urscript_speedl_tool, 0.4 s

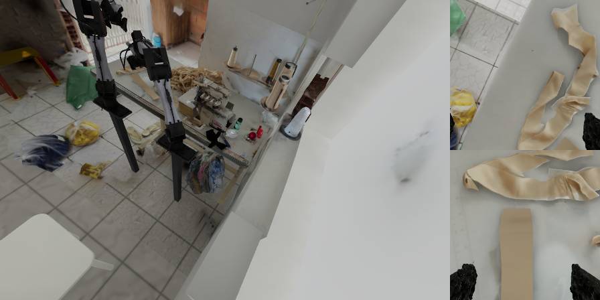R -413 691 1093, -41 79 46, 72 -3 69, 70. L -558 573 1275, 6 89 45, 99 -1 -12, 94. Camera 798, 16 78 60, 98 -20 0

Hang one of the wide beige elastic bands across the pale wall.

speedl(in_tool([-0.001, -0.001, 0.007, 0.00, -0.01, 0.00]), a=5) # right
rq_move(64) # right
speedl(in_tool([0.000, 0.000, 0.000, 0.00, 0.00, 0.00]), a=5) # left
rq_move(0) # left
